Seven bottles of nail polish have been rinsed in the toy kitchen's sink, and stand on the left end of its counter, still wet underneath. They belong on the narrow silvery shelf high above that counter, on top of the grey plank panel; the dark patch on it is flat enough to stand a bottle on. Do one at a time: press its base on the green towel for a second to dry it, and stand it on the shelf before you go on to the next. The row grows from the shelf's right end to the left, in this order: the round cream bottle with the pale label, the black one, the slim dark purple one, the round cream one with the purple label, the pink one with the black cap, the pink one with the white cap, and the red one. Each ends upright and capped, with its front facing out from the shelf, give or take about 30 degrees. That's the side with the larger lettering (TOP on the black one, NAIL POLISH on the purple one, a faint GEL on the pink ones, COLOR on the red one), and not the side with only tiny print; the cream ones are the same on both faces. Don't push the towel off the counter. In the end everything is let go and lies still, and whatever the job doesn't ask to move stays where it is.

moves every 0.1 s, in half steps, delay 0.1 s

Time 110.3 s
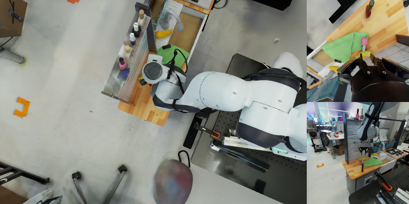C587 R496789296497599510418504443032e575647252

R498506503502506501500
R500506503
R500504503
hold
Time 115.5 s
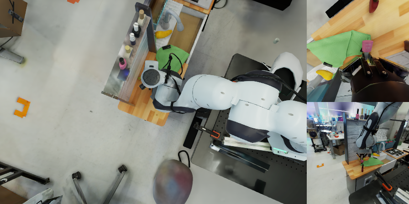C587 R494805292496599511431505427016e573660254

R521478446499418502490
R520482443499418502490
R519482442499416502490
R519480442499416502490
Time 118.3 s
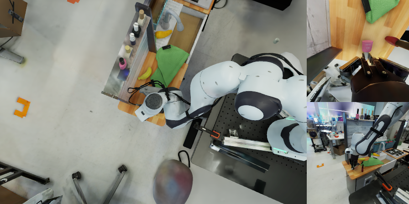C587 R496812252496599490599503487016e580665268

R503510490500494503490
R501506488500494503490
R501506488500494503490
R501506488500494503490
R503506490
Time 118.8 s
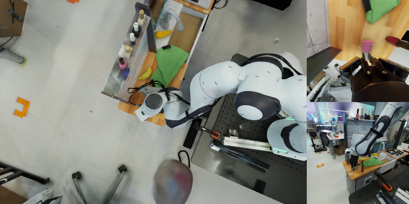C587 R496812251496599490599503488016e580666267

R503506492
R504504495
R504500498
R504498501
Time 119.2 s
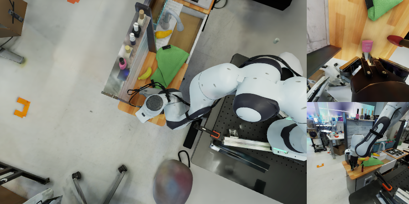C587 R496813250495599491599504489016e579666267

R504498501
R504498501
R504496501
R504496501
R504496501
R504496501
R504498501
R504498501
R503498500
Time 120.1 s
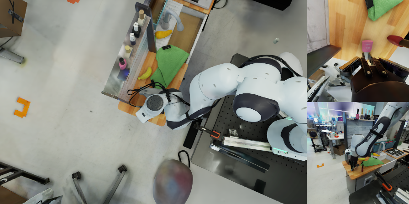C587 R496813250495599491599504489016e579666267

hold
hold
hold
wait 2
R499498502500500500517
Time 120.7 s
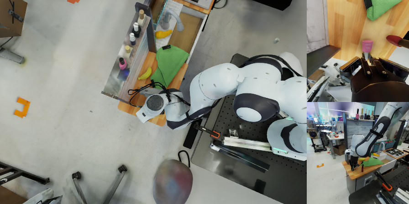C587 R497813250495599490599504489016e579666267

R499498502500500500517
R499498502500500500516
R500498500500500500508
hold
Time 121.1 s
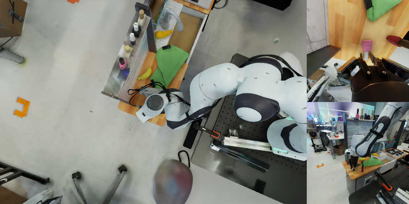C587 R496813250495599490599504489033e579665266

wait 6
R502496501522500497500
R502490504545500494500
R499484504566502489500
R491474498577502490500
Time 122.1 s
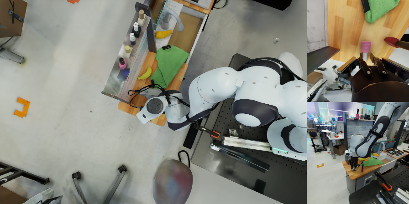C587 R499814251499600503600502490032e575663258

R487468500582504491500
R482468507582504494500
R479476514581504496500
R478486516581502496500
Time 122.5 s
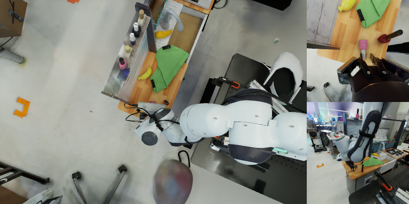C587 R500809250507591541599497490032e569659235

R475500514574502498500
R470518507569500502500
R468532506549500504500
R467540508530498507500
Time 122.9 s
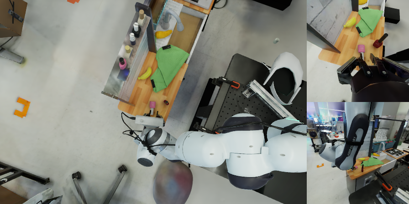C587 R500806250511573568599495489032e567665219

R470540510516500509500
R475534514510500510500
R477524510508500509500
R479520504508500509500
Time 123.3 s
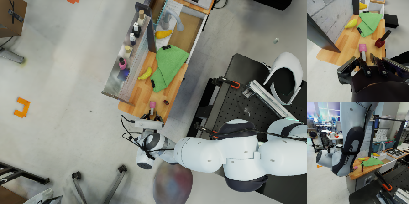C587 R499810252511570571599496489032e567672216

R480516500507500508500
R481514498507500508500
R481514498507500508500
R484514498507500508500
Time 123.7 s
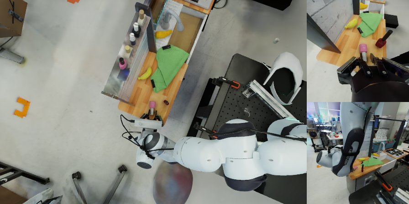C587 R498810252511569571599496489032e567673216

R485514496505500506500
R489512494
R492506494
R495500496
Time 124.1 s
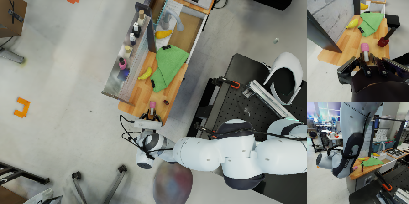C587 R497812252509568573599499489032e567676216

R497496498
R500494500
R503496500
R504498501
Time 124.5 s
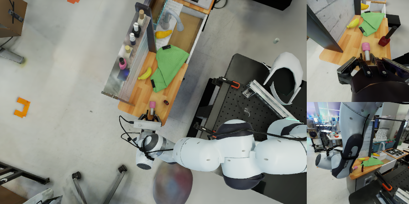C587 R496812251508568573599500489032e567677216

R504498501
R504498501
R504498501
R504498501
R504498501
R504498501
R504498501
R503496500
R503496500
R500496500
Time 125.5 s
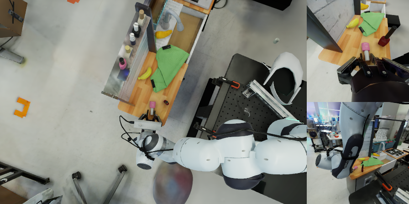C587 R497812252509567573599499489032e567677216

R500496500
hold
hold
hold
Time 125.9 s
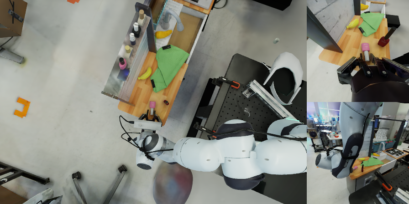C587 R497812252509567573599499489032e567676216

hold
hold
hold
R498502499499500502468
R498502499499500502468
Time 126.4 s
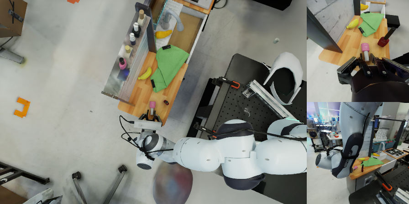C587 R497812252509568573599499489030e567676216

R498502499499500502471
R498502499499500502481
R498502499499500502485
R498502499499500502485
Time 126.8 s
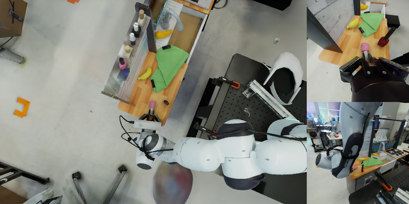C587 R497812252509568573599499489015e567675216

R498502499500500500485
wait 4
R504480498
R508458499
R507440500
R506424505
R504432508502512514490
R506446512504524525490
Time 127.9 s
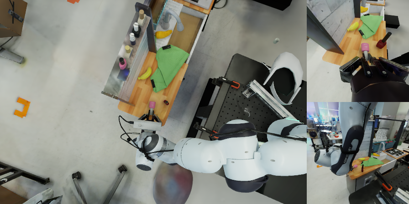C587 R496804251509568573599501488015e567669216

R510464513504538538490
R512476514505546546490
R511482516507552550490
R511482516508556553490
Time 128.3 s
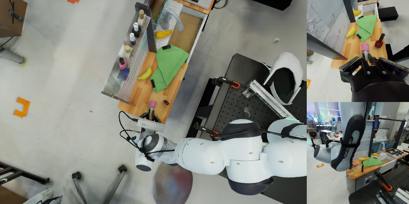C587 R497801252509569572592522468015e567664216

R509480514509558554490
R508478513509558554490
R506478512509558554490
R506478512509556554490
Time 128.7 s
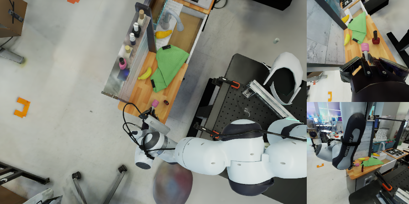C587 R498799254511570571570545445015e567663216

R506478512510556557490
R508478513510558557490
R508478513509558554490
R508478513509558554490
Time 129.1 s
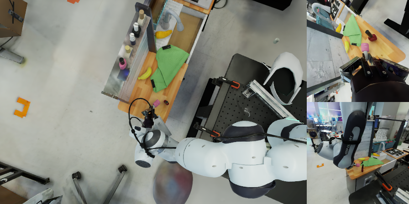C587 R498798256511570570536563431015e568661215

R505478514509556554490
R505478514509556554490
R506478512509556554490
R506476512509558554490
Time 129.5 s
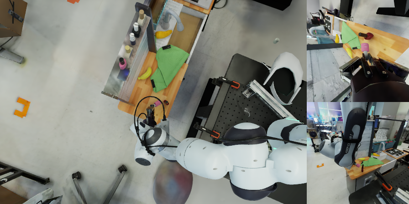C587 R498797258511571569497570428015e568659214

R504476511509558554490
R504476511511558556490
R504476511511556556490
R504476511509556554490
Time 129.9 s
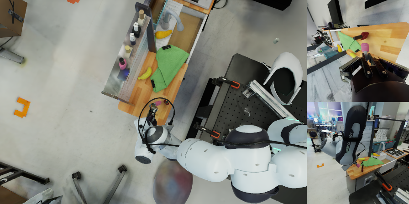C587 R499796259511572568458566438015e569658212

R504476511508556556490
R503474512508556556490
R503474512509556554490
R502476511509556554490
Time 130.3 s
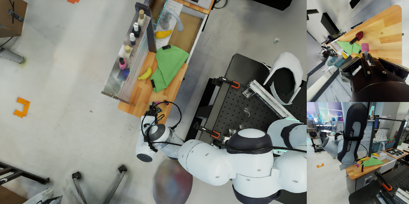C587 R499794261510573568426551456015e569656210

R500478510509556554490
R498480509508556556490
R500480507508556556490
R500482507509556554490
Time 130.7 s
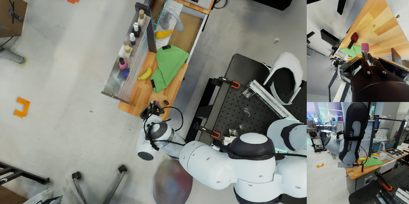C587 R499793263509573567405527482015e570655207

R496486509507552550490
R493490510507548548490
R493508510506532532490
R493528510506518519490
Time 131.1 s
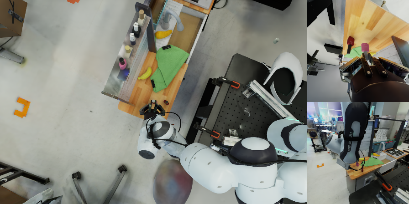C587 R500793264508574567400505507015e570656205

R494534505506508509490
R492536504504504505490
R486524502
R480512503
